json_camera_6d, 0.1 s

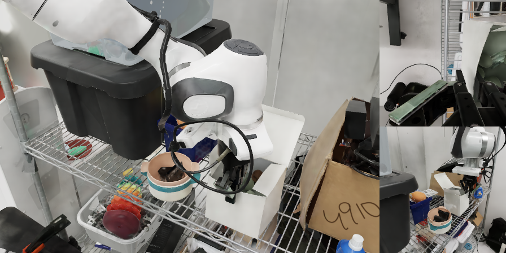R 94 151 766, 1 82 57, 50 -50 71, 17. Camera 672, 0 -83 -55
{"arm": {"position": [0.094, 0.151, 0.766], "rotation": [-0.866, -0.278, 0.416, 0.500, -0.501, 0.706], "gripper": 0.017}}

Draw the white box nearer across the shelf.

{"arm": {"position": [0.094, 0.151, 0.766], "rotation": [-0.860, -0.283, 0.425, 0.511, -0.494, 0.704], "gripper": 0.017}}
